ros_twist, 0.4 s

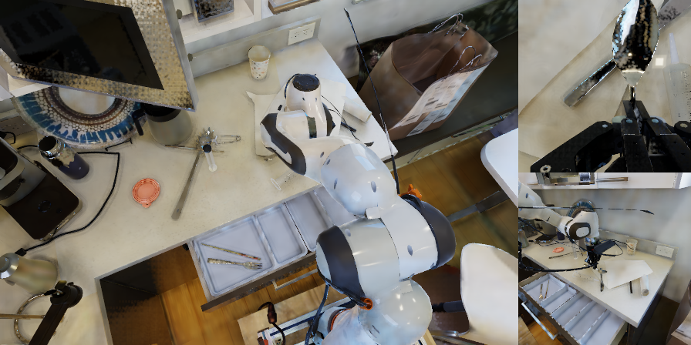R 587 -63 64, 2 0 -100, -100 -3 -2, 7. Camera 108 236 1030, 40 -15 -90, -35 -94 0

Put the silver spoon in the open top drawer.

twist: {linear: {x: 0.000, y: 0.001, z: 0.000}, angular: {x: 0.00, y: 0.00, z: 0.00}}
gripper: {position: 0.000}
